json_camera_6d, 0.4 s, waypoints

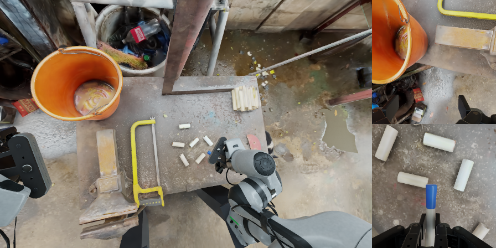R 157 169 849, -22 14 97, 50 -83 24, 18. L -397 76 449, -24 -13 96, 20 96 18, 90. Camera 876, 22 -13 -97
{"right": {"position": [0.157, 0.169, 0.849], "rotation": [-0.835, -0.539, -0.113, 0.504, -0.831, 0.235], "gripper": 0.018}, "left": {"position": [-0.397, 0.076, 0.449], "rotation": [0.949, -0.236, 0.207, 0.201, 0.964, 0.176], "gripper": 0.090}}

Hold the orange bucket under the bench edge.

{"right": {"position": [0.285, 0.098, 0.888], "rotation": [-0.476, -0.879, 0.004, 0.851, -0.459, 0.256], "gripper": 0.000}, "left": {"position": [-0.416, -0.017, 0.499], "rotation": [0.931, 0.315, 0.187, -0.313, 0.949, -0.038], "gripper": 0.090}}
